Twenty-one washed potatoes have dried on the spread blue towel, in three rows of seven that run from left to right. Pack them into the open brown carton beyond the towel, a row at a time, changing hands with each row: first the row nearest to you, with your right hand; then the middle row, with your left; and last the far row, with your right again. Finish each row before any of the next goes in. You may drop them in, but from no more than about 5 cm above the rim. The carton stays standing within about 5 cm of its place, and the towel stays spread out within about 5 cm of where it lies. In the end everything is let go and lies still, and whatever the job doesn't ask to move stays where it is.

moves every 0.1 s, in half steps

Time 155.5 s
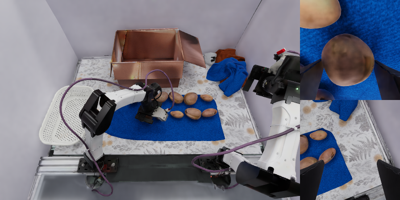C559 R610636347527568568593500462084 L490709350513599492457498410076

L500504500500500500460
L498502496499500502460
L498502496499500502460
L498502496499500502460
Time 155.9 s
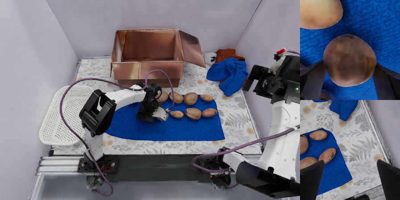C559 R610636347527568568593500462084 L490709350513599492458499409072

L499478502500494496490
L499456506503488490490
L498416520506478481490
L503378532512470470490
L502342549517464462490
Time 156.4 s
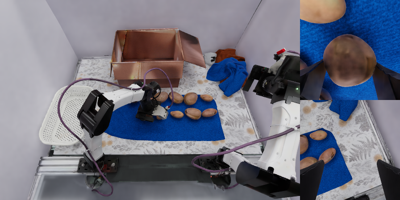C559 R610636347527568568593500462084 L490705351518598493465500406072

L505356551519472467490
L507348557523470465490
L502354557520470465490
L496344563520464461490
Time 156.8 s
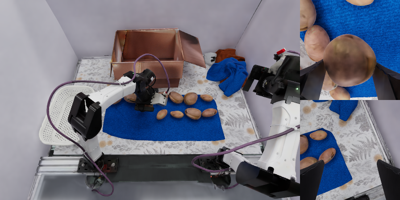C559 R610636347527568568593500462084 L490690358531595503480509402072

L497364554520472465490
L497354558524472463490
L497348558525472461490
L495332573528466456490
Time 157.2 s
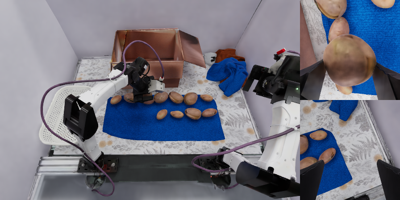C559 R610636347527568568593500462084 L489676367541590514497516401072

L495356562525472464490
L493352561528472463490
L494346563527472460490
L495362553527478465490
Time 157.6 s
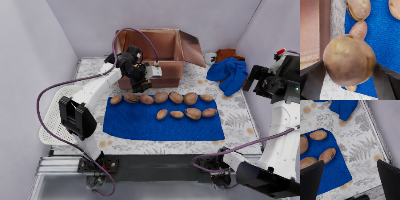C559 R610636347527568568593500462084 L488663376549583526514522403072

L490350566531474462490
L489358572529472461490
L490340586532466456490
L494364575531474462490
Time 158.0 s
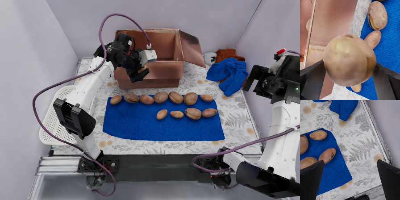C559 R610636347527568568593500462084 L486649384555574540531526409072

L493378581528472463490
L491386587527472460490
L490380605529468457490
L484376616532464456490
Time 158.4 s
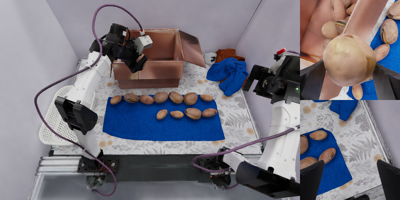C559 R610636347527568568593500462084 L484642395557566550548523415072

L488384597532470461490
L492402595529470461490
L492420599525468461490
L491424592524472466490
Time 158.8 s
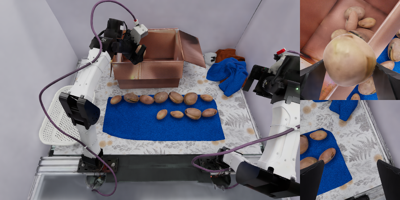C559 R610636347527568568593500462084 L483640406557559558563515424072

L490440594522472469490
L490450582520472472490
L489450575521474475490
L489442567524476479490
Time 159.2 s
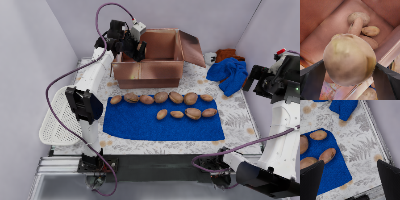C559 R610636347527568568593500462084 L484646414555557561571505430072

L486444561523480483490
L483444555524482486490
L483444550523484488490
L482440547525484489490
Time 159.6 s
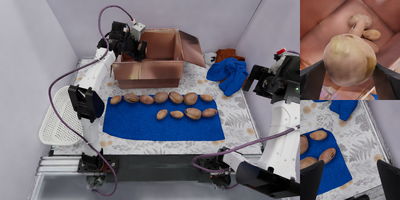C559 R610636347527568568593500462084 L484649417554557562575500434072

L483440546525486489490
L484442544524486491490
L484446544524486491490
L482450543523486492490
